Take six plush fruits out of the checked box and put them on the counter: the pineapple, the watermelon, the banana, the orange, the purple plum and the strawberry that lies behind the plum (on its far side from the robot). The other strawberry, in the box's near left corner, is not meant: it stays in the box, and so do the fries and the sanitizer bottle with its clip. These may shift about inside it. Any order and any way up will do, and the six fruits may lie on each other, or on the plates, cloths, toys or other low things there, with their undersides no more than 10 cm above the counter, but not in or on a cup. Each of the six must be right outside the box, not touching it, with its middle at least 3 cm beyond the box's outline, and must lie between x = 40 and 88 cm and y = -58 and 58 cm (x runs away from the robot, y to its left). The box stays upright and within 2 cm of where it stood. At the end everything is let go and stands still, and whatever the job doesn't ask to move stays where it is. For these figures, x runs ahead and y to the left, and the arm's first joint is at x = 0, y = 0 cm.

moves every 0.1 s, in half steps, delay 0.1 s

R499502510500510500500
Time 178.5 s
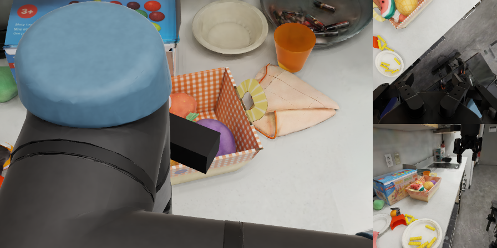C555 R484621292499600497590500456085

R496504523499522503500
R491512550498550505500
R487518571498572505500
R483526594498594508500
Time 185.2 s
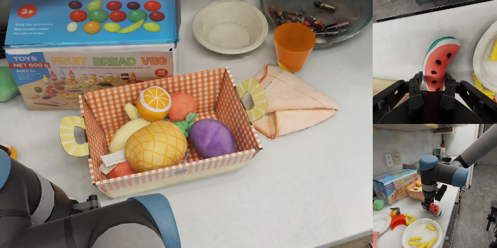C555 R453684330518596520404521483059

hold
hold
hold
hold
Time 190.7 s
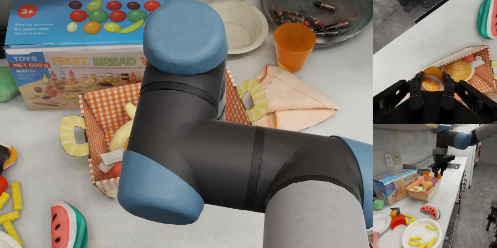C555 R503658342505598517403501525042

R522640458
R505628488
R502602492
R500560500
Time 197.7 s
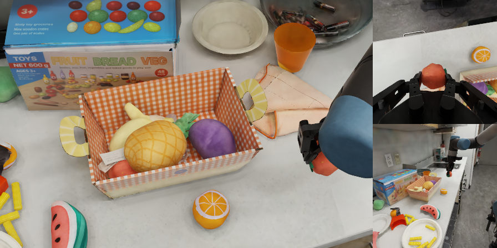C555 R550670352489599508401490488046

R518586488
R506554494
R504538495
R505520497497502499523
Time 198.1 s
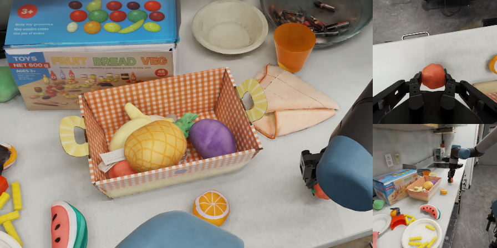C555 R553684350489599508401490488046

R504512498497502499523
R504506498499500498523
R502504499500500500516
hold
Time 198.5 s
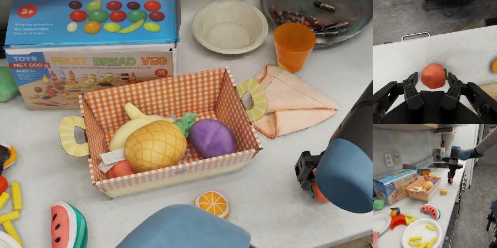C555 R553685350489599507401490488067

hold
hold
hold
R499484498
R499466498
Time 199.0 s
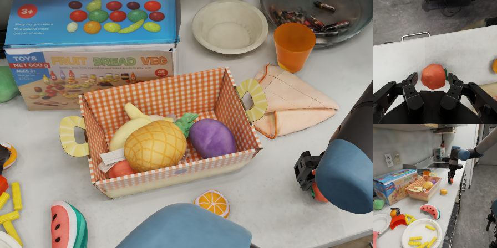C555 R553685350489599507401490488069

R482424501501504497500
R463392504501506497500
R422380511501520490500
R392392516501528486500
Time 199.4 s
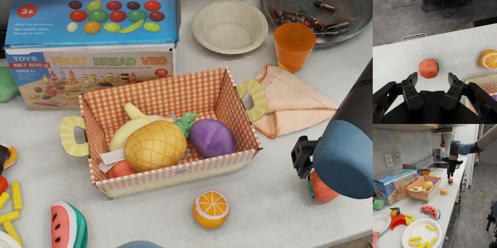C555 R548669351491599508401492493069

R363420521502542478509
R352438522502544478509
R343460522502548478515
R342470523502548478507
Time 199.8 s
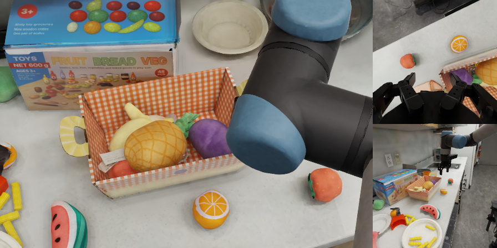C555 R522658354507599508402505520078

R340486524503548476507
R338494525501546477500
R351506523501538481500
R363510521501532486500
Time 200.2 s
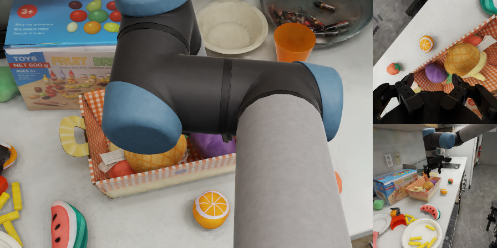C555 R494656359522597505413518546085

R405516514502520492500
R434514509502512495500
R474508503
R485502502
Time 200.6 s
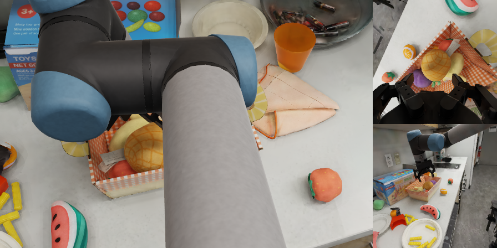C555 R481659361527596503419521555085

hold
hold
hold
hold
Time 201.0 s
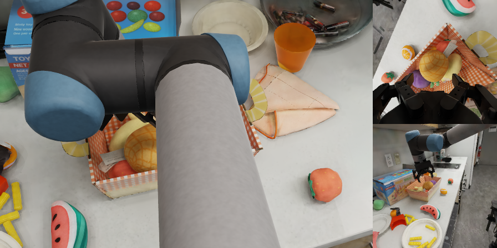C555 R481659361527596503419521555085

R504520503499498503500
R509538504500496504500
R515554506501496506500
R515554503501496506500
R513548502
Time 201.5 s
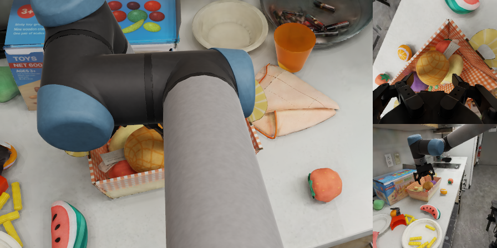C555 R482666361524597505417518553085

R512540500
R510526501
R509518500
R504510500
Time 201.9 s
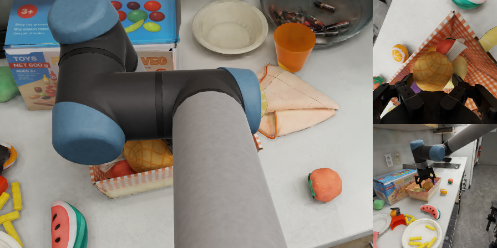C555 R483671362523597505417517553085

R504510500
R503502501500500500460
R502496499500500500460
R502494499500500500460
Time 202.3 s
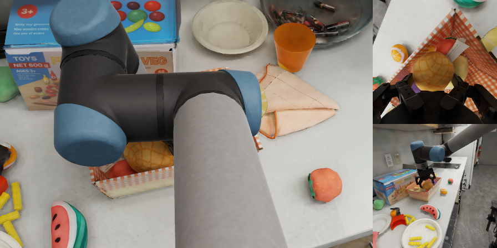C555 R484672362523597505417517553076

R502498499500500500460
R502500499500500500460
R500500500500500500460
R502482499
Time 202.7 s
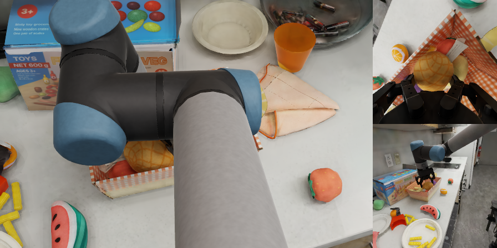C555 R484671362523597505417517552070

R502466499
R504418498
R508386498502498499490
R534358488502490499490
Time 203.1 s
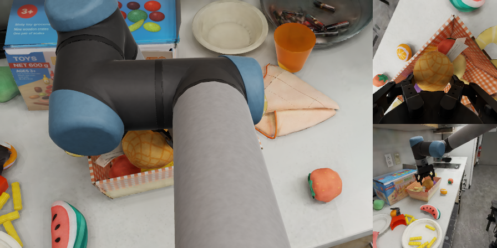C555 R484660361523597504417518552070

R559360479503482496490
R601384463502474495490
R623410453503470494490
R646452442502466495490
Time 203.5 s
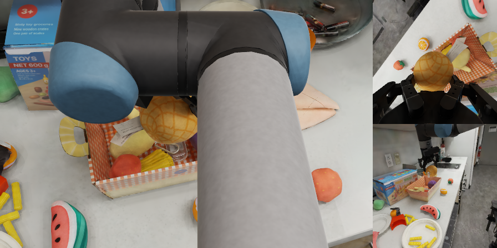C555 R498639356525596509411520540070

R650474440503464494490
R645522443502466492490
R633556447502466492490
R593606462501470493490
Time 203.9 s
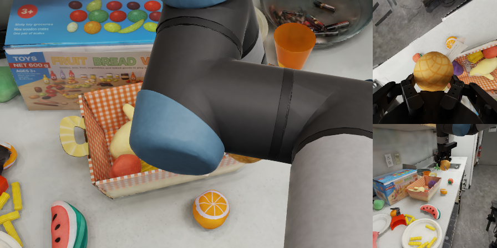C555 R524641346527595515405523520070

R563634474502470495490
R528650489501480497490
R517648493501484497490
R505618497499494498490
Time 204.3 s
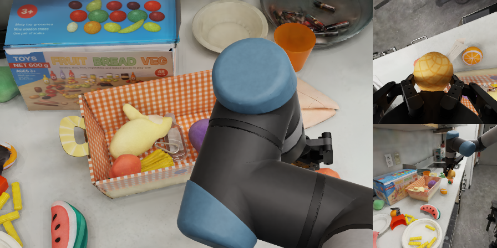C555 R532665343527594520404526506070

R504594498
R504556500
R502540499
R501518497500500500515
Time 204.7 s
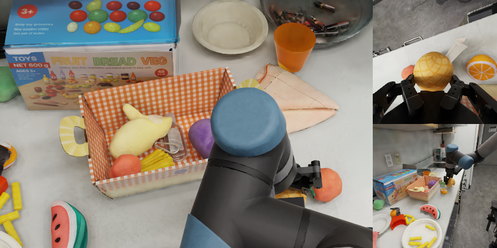C555 R532678343527594520404526505070

R501510497500500500515
R501504497500500500515
R502502499500500500509
hold
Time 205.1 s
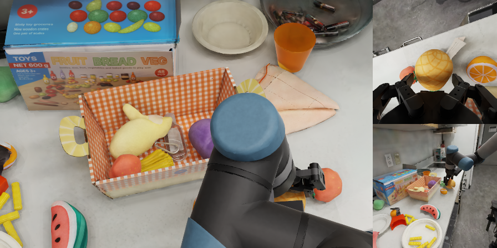C555 R532679342527594520404527505085

hold
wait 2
R497486499
R495470498
R480430504495488498500
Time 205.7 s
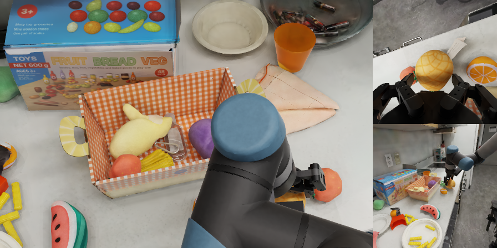C555 R532677342527594520404526505085

R466400512491478496500
R432392542479452491500
R410404561470434487500
R388440587462418485500
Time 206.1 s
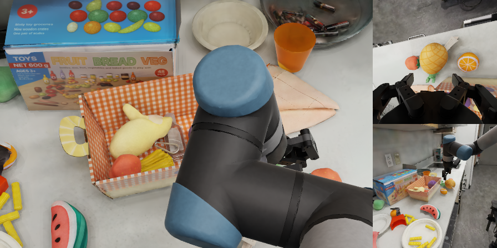C555 R522661348527595515407529478085

R385468593462416485500
R392502594467426486500
R404514583473440488500
R433520557483464494500
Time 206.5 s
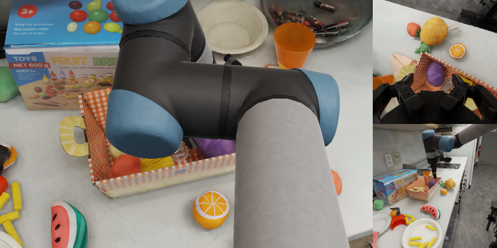C555 R503658364530595508430527434085

R457518538489478497500
R481510515497492499500
R489504506
R496498500
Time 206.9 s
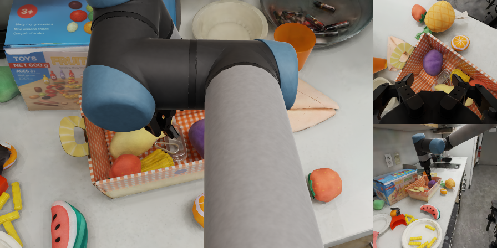C555 R498661368530595507437525426085

R497498499
R496498500
R496498500
R498496501
hold
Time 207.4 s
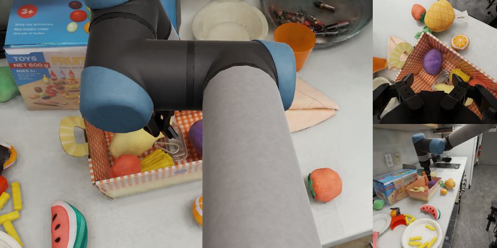C555 R498661368530595507437525426085

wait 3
R505516502
R510534501502502499500
R523568504504504498500
R530588504505506497500
